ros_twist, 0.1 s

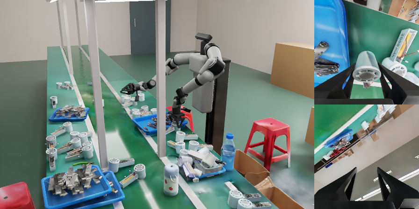R 519 -273 219, 99 13 -9, -5 83 56, 54. L 256 156 74, -2 0 -100, -24 97 1, 56. Camera 952 1704 839, -32 -88 -34, -94 34 0

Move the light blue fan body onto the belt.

right_twist: {linear: {x: 0.000, y: 0.000, z: 0.000}, angular: {x: 0.00, y: 0.00, z: 0.00}}
right_gripper: {position: 0.055}
left_twist: {linear: {x: 0.159, y: 0.012, z: 0.094}, angular: {x: 0.00, y: -0.09, z: 0.02}}
left_gripper: {position: 0.016}
